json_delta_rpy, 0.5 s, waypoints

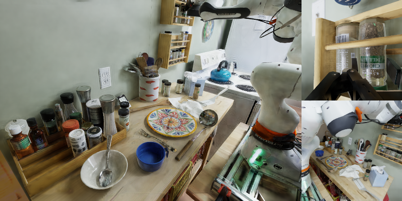R 728 -397 563, 75 -53 -40, 58 81 1, 48. Camera 19 661 460, 62 -64 -45, -70 -71 5

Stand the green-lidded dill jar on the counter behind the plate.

{"arm": {"position": {"x": 7.4, "y": -0.6, "z": -7.5}, "rotation": {"roll": 0.3, "pitch": 0.4, "yaw": 0.9}, "grip": 0.53}}
